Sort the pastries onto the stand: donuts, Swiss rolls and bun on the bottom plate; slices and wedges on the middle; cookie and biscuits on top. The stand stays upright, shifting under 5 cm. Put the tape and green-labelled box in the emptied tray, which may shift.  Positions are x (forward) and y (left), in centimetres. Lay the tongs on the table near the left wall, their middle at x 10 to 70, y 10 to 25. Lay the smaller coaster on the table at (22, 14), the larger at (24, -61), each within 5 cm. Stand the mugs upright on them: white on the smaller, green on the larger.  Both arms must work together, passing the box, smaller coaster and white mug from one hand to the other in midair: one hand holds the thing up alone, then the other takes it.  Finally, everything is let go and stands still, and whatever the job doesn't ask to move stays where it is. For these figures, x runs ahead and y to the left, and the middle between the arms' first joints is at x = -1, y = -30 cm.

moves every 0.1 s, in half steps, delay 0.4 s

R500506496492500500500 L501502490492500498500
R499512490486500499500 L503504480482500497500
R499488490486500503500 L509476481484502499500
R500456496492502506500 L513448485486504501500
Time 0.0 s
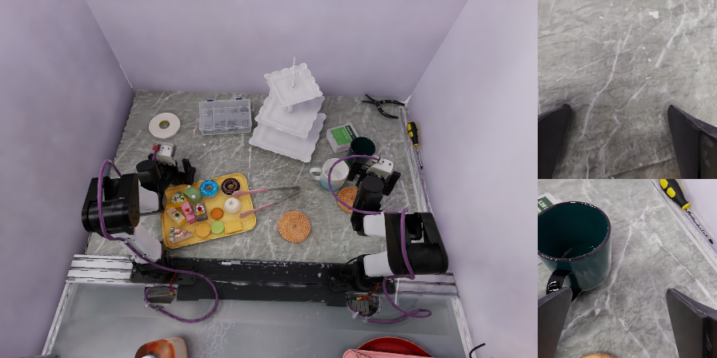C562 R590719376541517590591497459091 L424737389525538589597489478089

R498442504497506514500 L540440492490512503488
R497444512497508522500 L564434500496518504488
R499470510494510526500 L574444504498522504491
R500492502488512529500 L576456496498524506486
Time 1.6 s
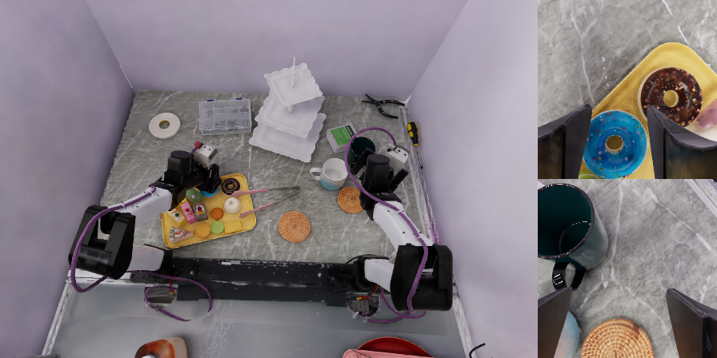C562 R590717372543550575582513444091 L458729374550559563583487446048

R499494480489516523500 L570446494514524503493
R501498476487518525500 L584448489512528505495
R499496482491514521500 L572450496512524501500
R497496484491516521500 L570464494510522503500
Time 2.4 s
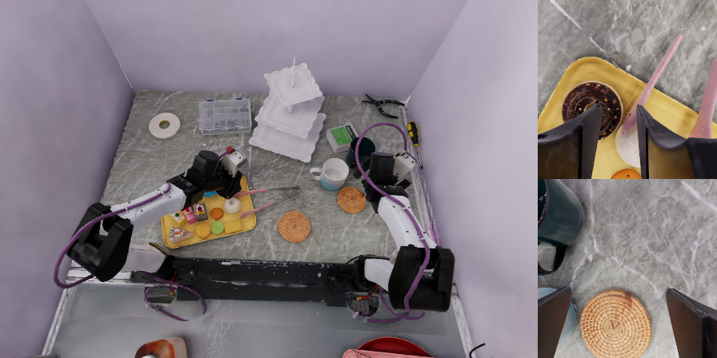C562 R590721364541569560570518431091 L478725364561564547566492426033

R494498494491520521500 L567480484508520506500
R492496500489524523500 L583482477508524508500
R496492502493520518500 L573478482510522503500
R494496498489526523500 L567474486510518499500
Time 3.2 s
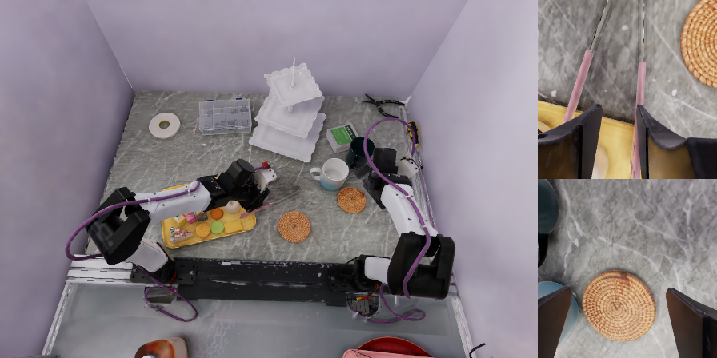C562 R588724361536582544553520418091 L496729351562573529547495412033

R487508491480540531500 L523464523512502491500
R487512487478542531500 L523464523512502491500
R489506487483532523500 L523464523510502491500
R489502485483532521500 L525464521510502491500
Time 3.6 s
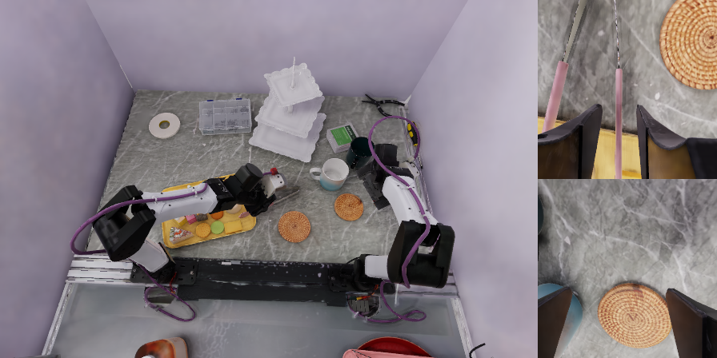C562 R587726360532589532540518410091 L500730348562574526543496410033

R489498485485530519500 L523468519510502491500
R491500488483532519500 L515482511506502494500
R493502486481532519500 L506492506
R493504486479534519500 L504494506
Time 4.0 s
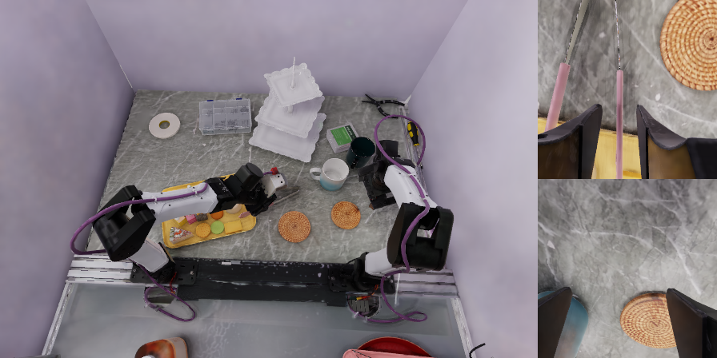C562 R586730358525595519523513404091 L501727349563573527543497410033

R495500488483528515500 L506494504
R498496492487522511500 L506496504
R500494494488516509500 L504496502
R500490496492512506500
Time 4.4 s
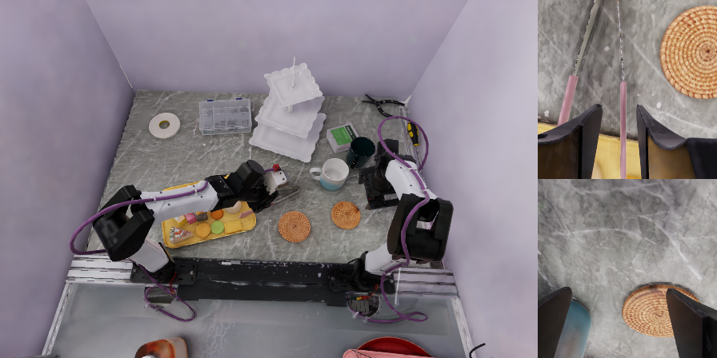C562 R585732357519598508509507401091 L502726350564572528542498409033

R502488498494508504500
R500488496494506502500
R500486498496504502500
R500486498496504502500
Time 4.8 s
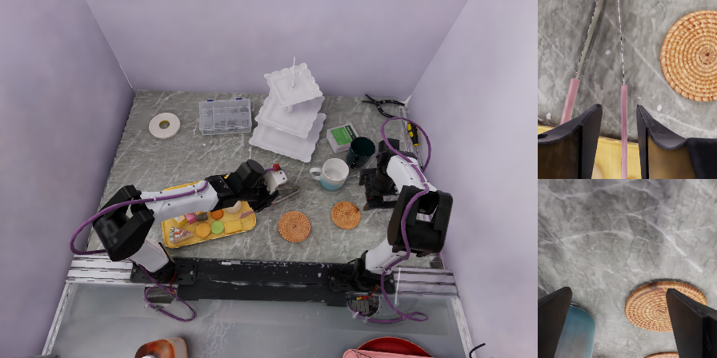C562 R585733357515599502500502400091 L503725351565571528542498409033

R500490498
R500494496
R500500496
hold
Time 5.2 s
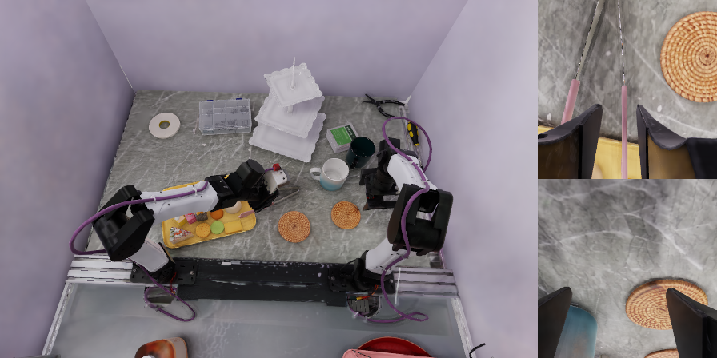C562 R585732357514599501499501400091 L503725351565571529542498409033

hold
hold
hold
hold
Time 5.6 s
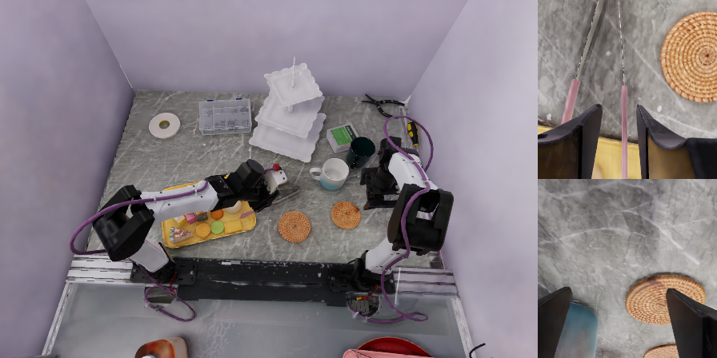C562 R585732356513599499498500400091 L503725351565571529542498409033

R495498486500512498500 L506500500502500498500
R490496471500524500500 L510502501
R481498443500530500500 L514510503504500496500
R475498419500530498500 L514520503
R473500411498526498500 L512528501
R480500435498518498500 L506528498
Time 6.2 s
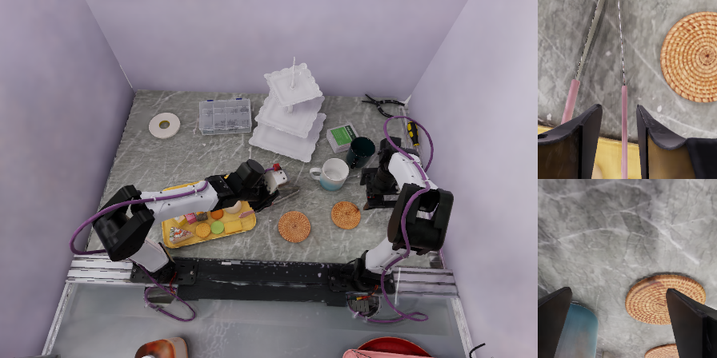C562 R585732356513599499494500400091 L503725351565570529542499409033

R481508447496512500500 L498538494
R483514451496506500500 L494546492
R481516449 L489554489
R484510459 L489548489
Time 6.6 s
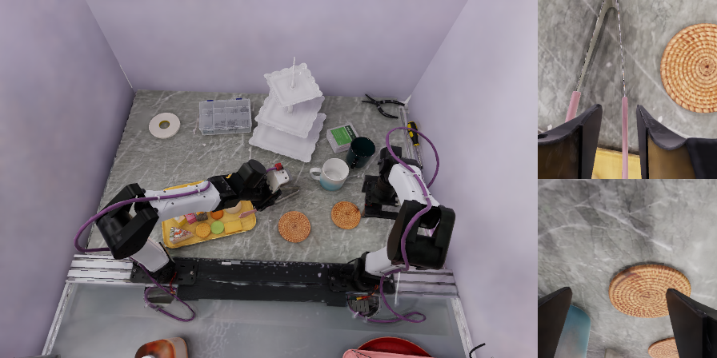C562 R583730347513599499479502402091 L506726352567568530541499409033

R486508473 L489540489
R489508479 L492534492
R489512479494496498500 L491536490496498504500
R489512479494496500500 L487540489496498506500
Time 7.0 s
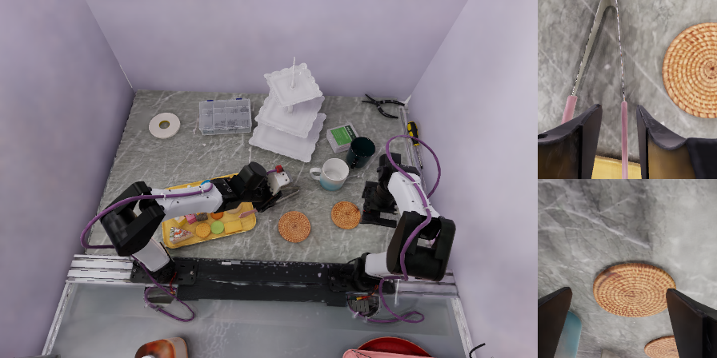C562 R582731343513599498475502403091 L506730352567568530541499409033

R489512479494496500500 L485542487494498508500
R493508480 L483540485494498506500
R497504486 L485536487494498506500
R500500494 L485530487496498506500
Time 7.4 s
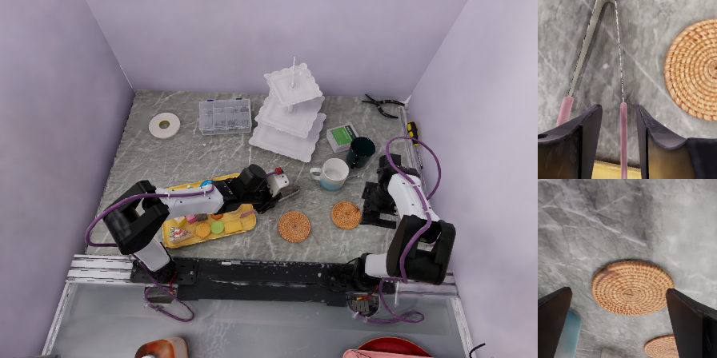C562 R581731342513599498476502403091 L507732352568567530541499409033

L487526489496498506500
L487524489496498504500
L487524489496498504500
L487524489496498504500
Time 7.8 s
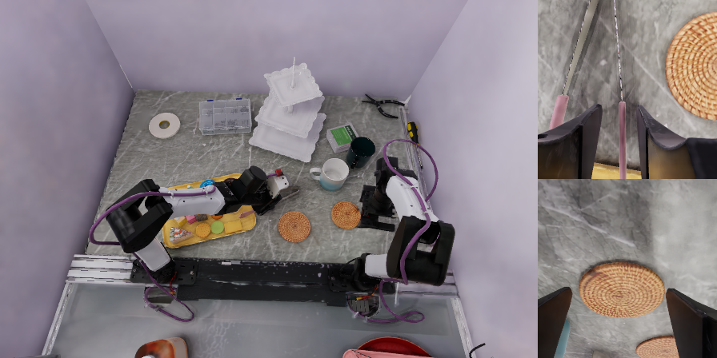C562 R580732340513599497477500403091 L506734352567568529541499409033

L487520491496498504500
L494512494
L498504498
hold
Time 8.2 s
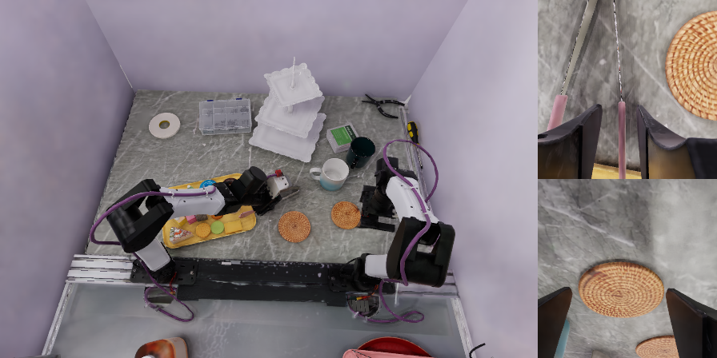C562 R580732340513599497477500403091 L505735351566569529541499409033

hold
hold
hold
R500504504502500498500 L498500500500500502468
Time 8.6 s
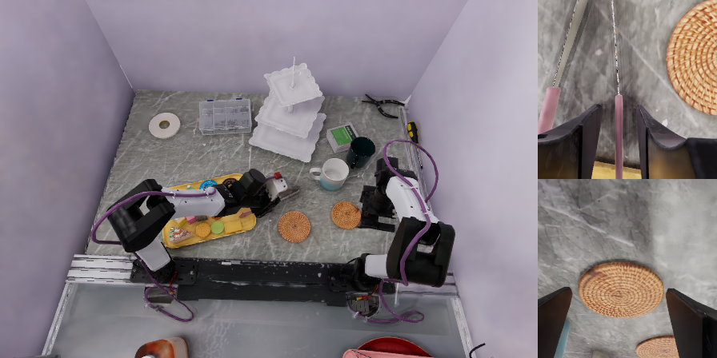C562 R580732340513599497477500403091 L505737350565570529542498409033

R501508510504500498500 L498500500500500502468
R501520512506500498500 L500500500500502502480
R501528516508500498500
R501536514506500500500
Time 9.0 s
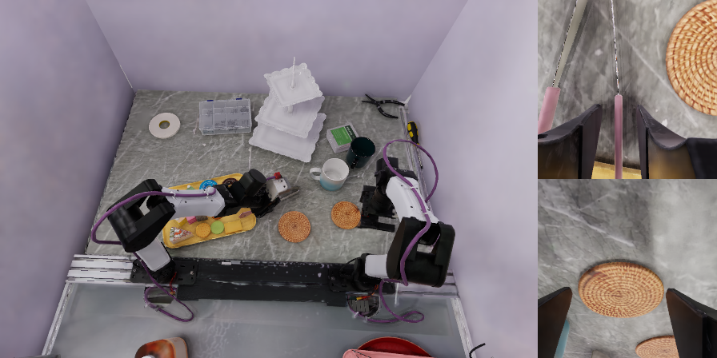C562 R580732340513599497477500403091 L505737350565570529542498409020

R499538512
R499532510502500500500 L494496494496502504496
R498524508 L487492489492500506496
R499514512 L485468489492500508496
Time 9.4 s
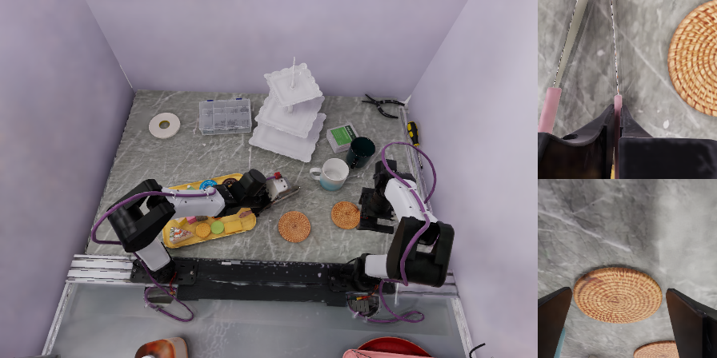C562 R580735339513599497477500403091 L504737351565570530542499409005

R499508512 L485446487492500508496
R497506512 L487426489494500504496
R497504512502502500500 L496414494
R495504512 L506408504504500494496
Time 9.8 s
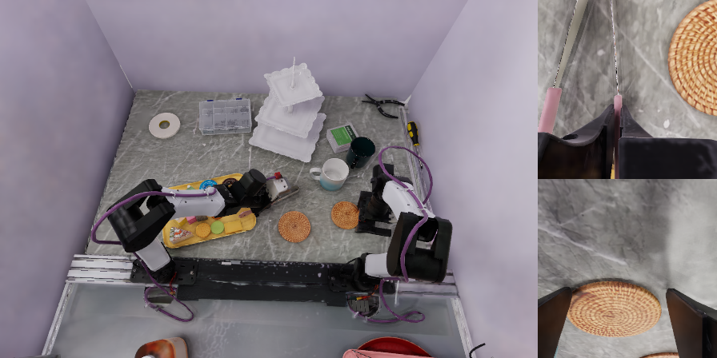C562 R580739338513599496477499403091 L504736351564571529542499409005

R497504510 L512422507505500490496
R493504512 L515430509505500488496
R491504513 L515434509507500488496
R489502513 L519430511507500486496
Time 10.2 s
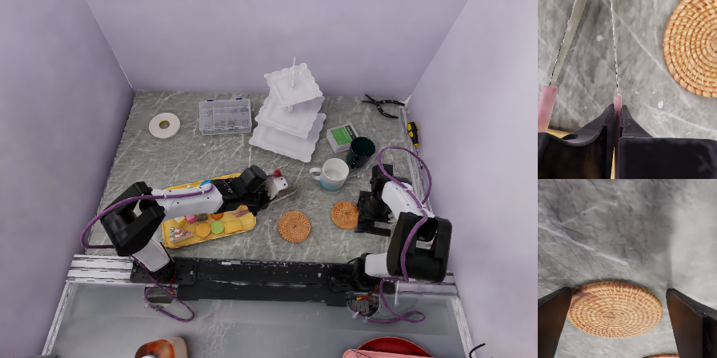C562 R579739338513599497477500403091 L502730349560575526542498409005

R493502512 L521430513509500485496
R491502513 L519436513509500485496
R487502513 L517444511507500486496
R489502513 L515448509507500488496
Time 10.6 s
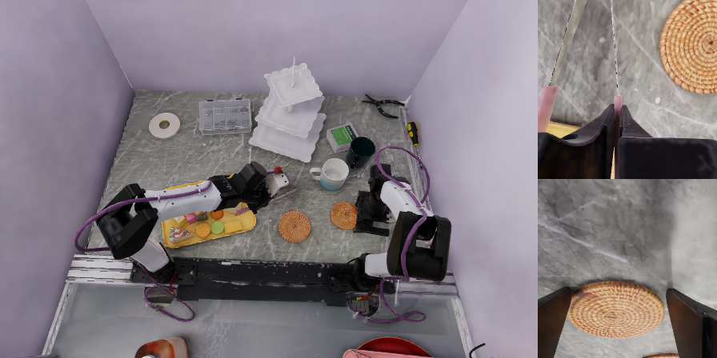C562 R578739339513599496478499402091 L502728349560576526542498409005

R487502513 L517448509507500486496
R487502515 L517448511507500486496
R487502515 L517452509507500486496
R487502515 L512466507505500490496
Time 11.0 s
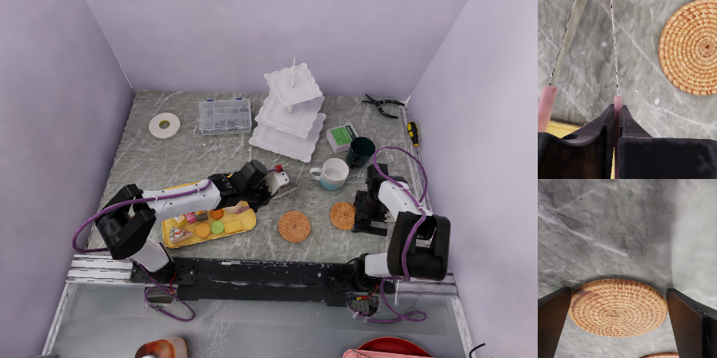C562 R576740339513599497478500402091 L502726349560575526542498409005

R485502515 L508486504
R487502515
R489502515 L502504502
R489502513 L502504502
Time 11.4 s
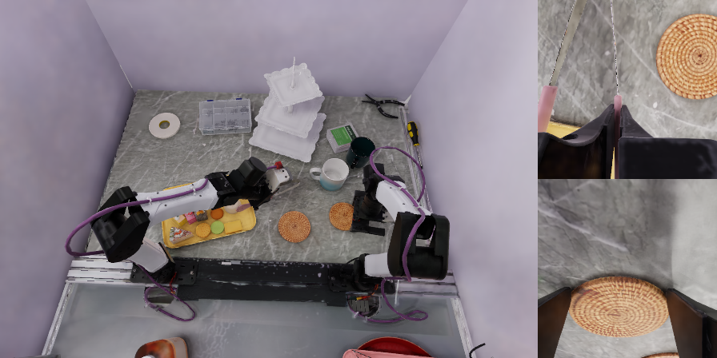C562 R575740339515599497477500403091 L504720350564571529542499409005

R489502513 L502504502
R489502513 L502504502
R489502513 L502504502
R491502513 L502504502
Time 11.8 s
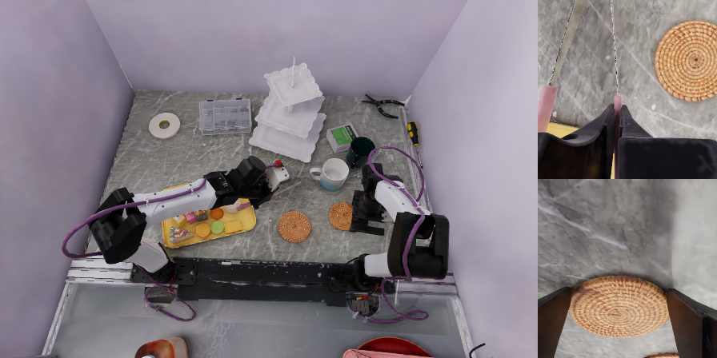C562 R575740339516599496477500403091 L504719350565570529542499409005

R493502510 L502504502
R493502510 L500504500
R495502510 L500506500
R495502510 L500506500
R495502510 L500506500
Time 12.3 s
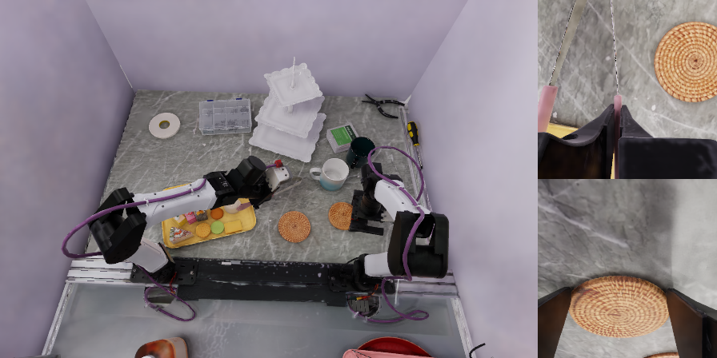C562 R575740339515599496476500403091 L504719350565570529542499409005

R495502510 L498504500
R495502510
R495502510
R495502510
R495502510
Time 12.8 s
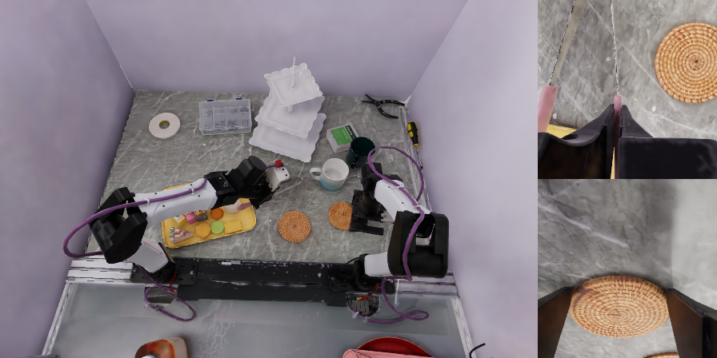C562 R575740340515599496476500403091 L505719350565570529542499409005

R495502510502498504492 L482502507498496504496
R495502510502498504492 L467506516494490506496
R495502510502498504493 L444504531492480508496
R495502510502498504504 L422504545491472511496
R495502510 L418500545491470511496
R494498506 L417492547492470508496
R494496504500498504500 L417482549494468506496
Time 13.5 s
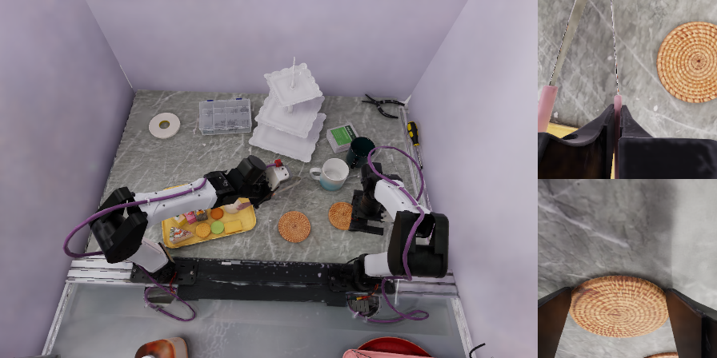C562 R575740340515599496476500403090 L502720352563571530545498411005

R494492502 L415476553496468504496
R494492500 L434474538498474504496
R494486500498498504500 L436474536500476502496
R494478498 L432476538500474502496
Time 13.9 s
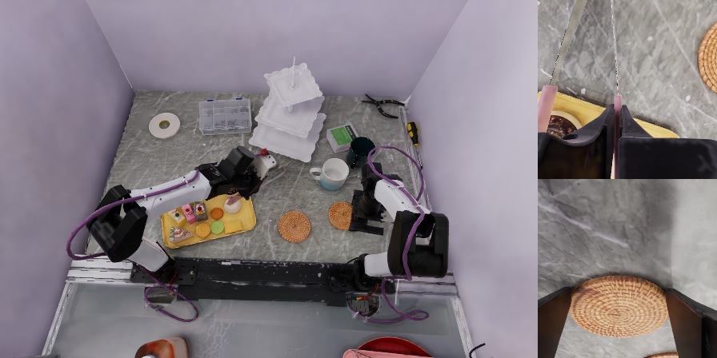C562 R575740340515599496476500403090 L491722361555575536558496419005

R494470498 L421474549500470502496
R496470502 L430476542500472502496
R498466508 L434474542502474500496
R499464510 L434478540504476500496
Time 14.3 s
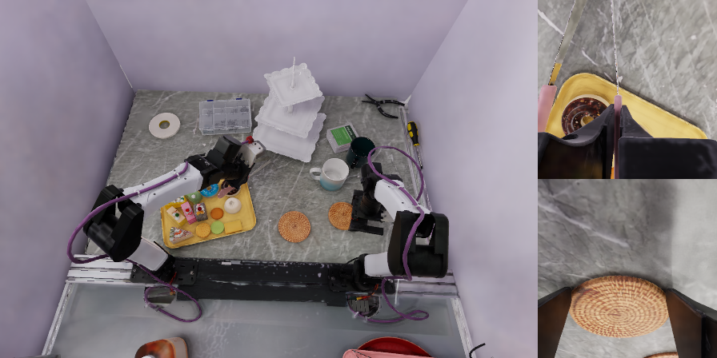C562 R574739339514599495476499403090 L482720368550576541568495427005

R499458514506498500500 L425480548504474500496
R499462514508498500500 L434480542504476502496
R501466512508498500500 L437480546506480502496
R501470512508500500500 L439484548506480502496
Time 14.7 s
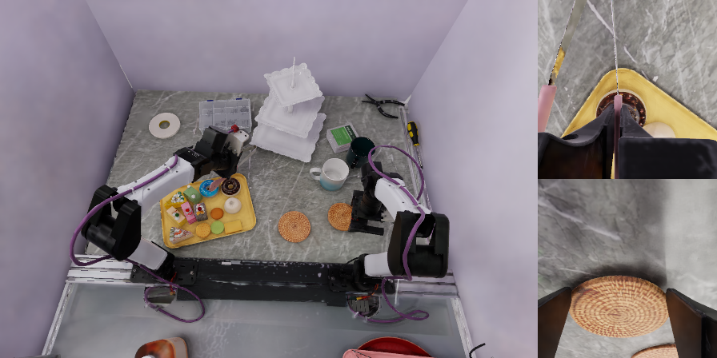C562 R574737338513599493476496403090 L473718376545575548577495436005

R503470514508500500500 L427490554506478502496
R503470516508500500500 L435496548504482502496
R503474516508500500500 L435500548506482502496
R503476512508500500500 L437498548506484504496
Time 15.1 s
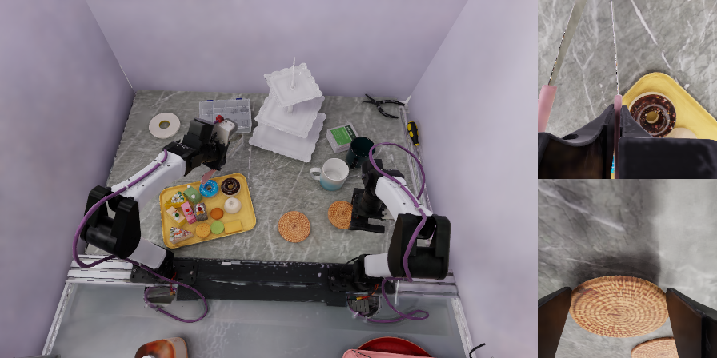C562 R574735339513599493477497403090 L463715384539574555584495446005

R503478512508500500500 L425494554508482504496
R503478512508500500500 L439492548508486504496
R503478512508500500500 L437496546508486504496
R503482510506500500500 L434500544506486504496
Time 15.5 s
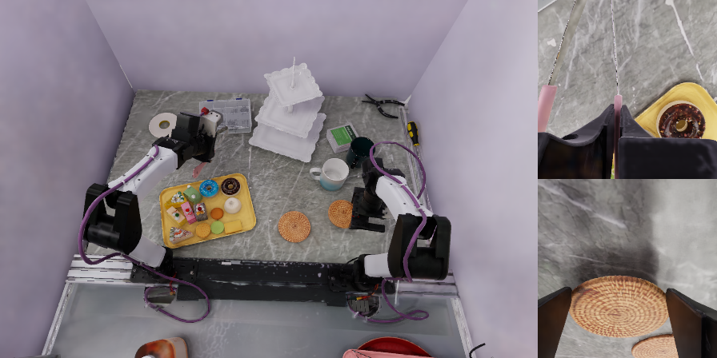C562 R574734339514599494477497403090 L453715391532573560590496457005

R502488506 L421502549506482502496
R502496502 L430500542506486502496
L432502540506486502496
L436504540504486502496
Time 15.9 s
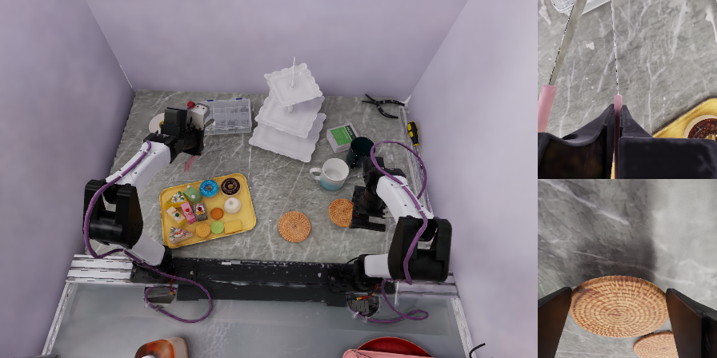C562 R574732341514599497477500403090 L443715397526572565594497466005

L427508546504484502496
L434508538504486502496
L430510532502486502496
L430510530502486502496
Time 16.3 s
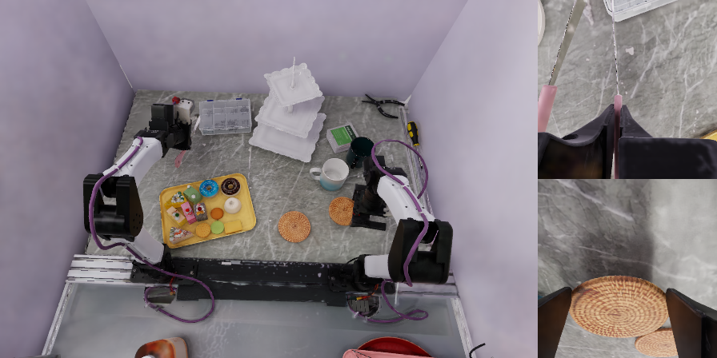C562 R574731341514599497477500403090 L432716403519571568597497475005

L418510537504482502496
L430510530502486502496
L429512524502486502496
L427512524502486502496
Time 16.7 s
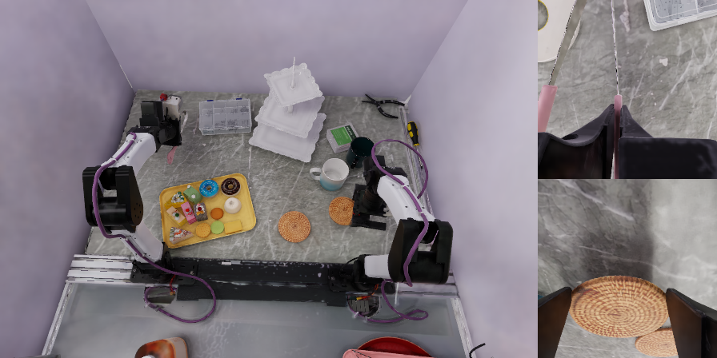C562 R574731341514599497477500403090 L421719408513571569599497485005

L415514527502482502496
L427512522502486502496
L425514518502486502496
L425516514502486502496
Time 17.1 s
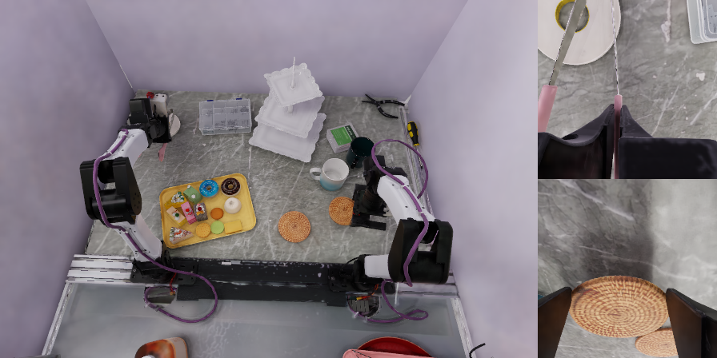C562 R574731341514599497477500403090 L410721412507571570600497494005

L417516517504484502496
L431512514504486502496
L445516511504490502496
L457516513504492504496
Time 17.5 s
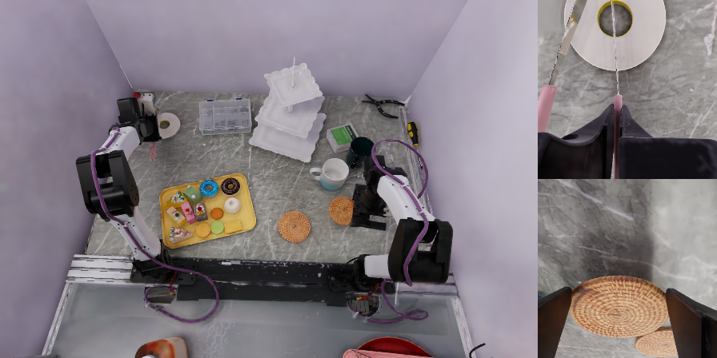C562 R574731341514599497477500403090 L398724415500571570600497503005

L459516512504492504496
L465514510504494504496
L472514504502496502496
L480512503
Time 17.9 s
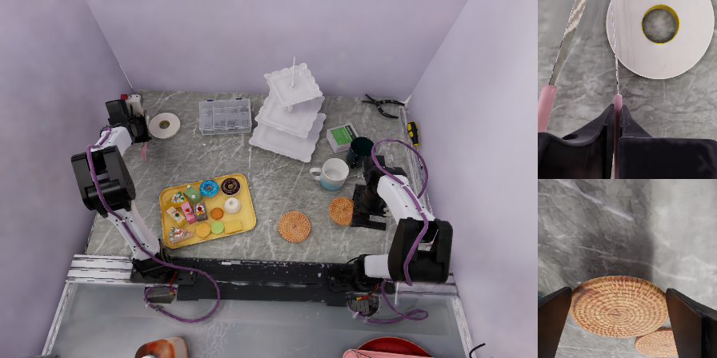C562 R574731341514599497477500403090 L389728416495571570599497510005

L488516501
L492520498
L492522496
L493526490496498500496
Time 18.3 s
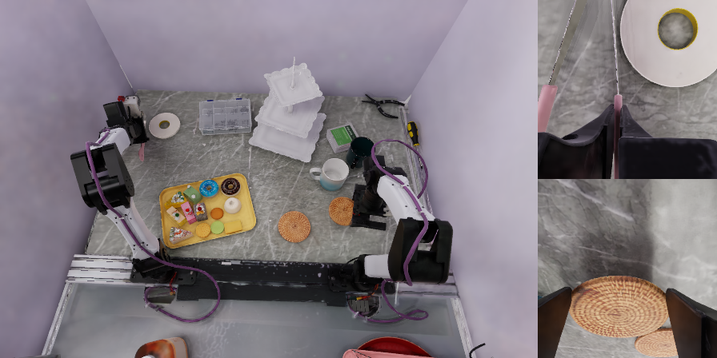C562 R574731341514599497477500403090 L386730417494570571599497512005

L497532486494498500496
L497534484492498498496
L497530482494500500496
L497526482494500500496
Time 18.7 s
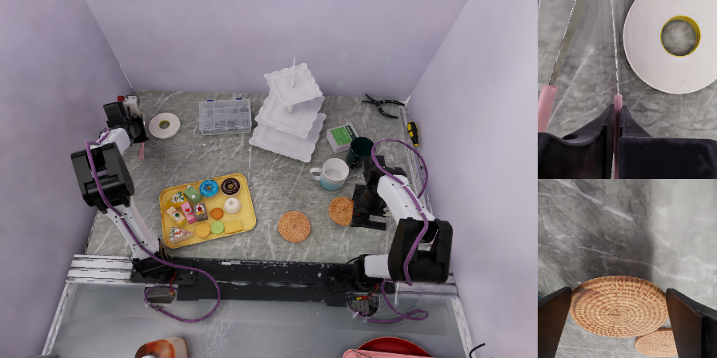C562 R574731341514599497477500403090 L385731419493569572599497512005

L497522484
L497522482
L497522482494500500527
L497522482494500500527
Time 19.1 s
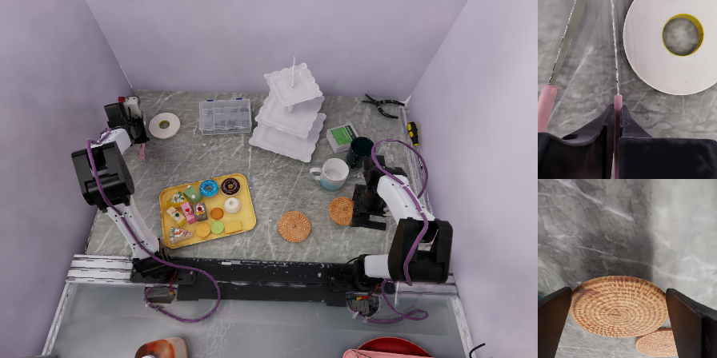C562 R574731341514599497477500403090 L385732419493570572599497512005

L497516486496500500523
L500510492
L502506494
hold
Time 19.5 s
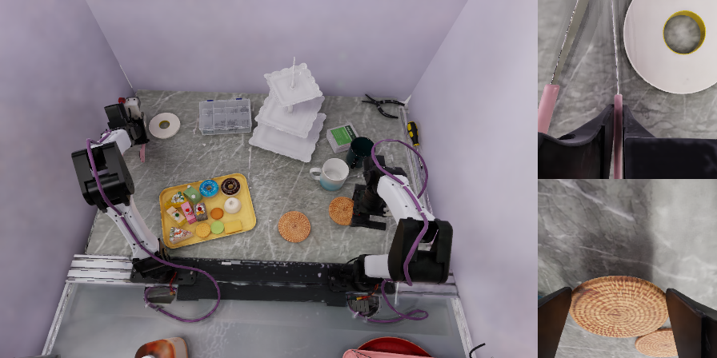C562 R574731341514599497477500403090 L385734418493570571599497513029

hold
hold
hold
hold
